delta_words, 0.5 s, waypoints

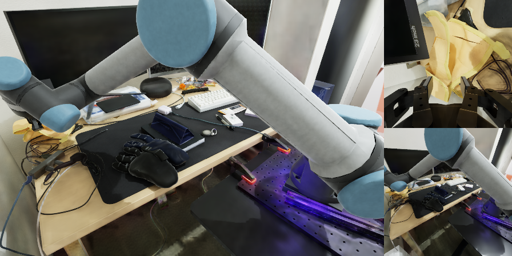R -526 336 605, -43 71 55, 44 70 -56, 44. Camera 443, 0 52 85, 100 0 0

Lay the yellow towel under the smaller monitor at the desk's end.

R right 44 up 83 near 57 tipleft 1 open 26
